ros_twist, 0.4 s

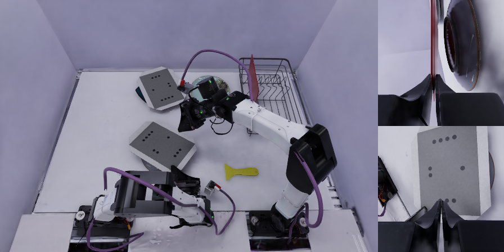R 283 49 171, 13 75 -65, 71 -52 -47, 0. L 163 67 69, 98 10 -16, -16 1 -99, 3. Camera -129 14 855, 52 1 -85, 3 -100 1

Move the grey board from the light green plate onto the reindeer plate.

right_twist: {linear: {x: 0.000, y: 0.000, z: 0.000}, angular: {x: 0.00, y: 0.00, z: 0.00}}
right_gripper: {position: 0.000}
left_twist: {linear: {x: 0.000, y: 0.001, z: 0.000}, angular: {x: 0.01, y: 0.00, z: 0.00}}
left_gripper: {position: 0.000}
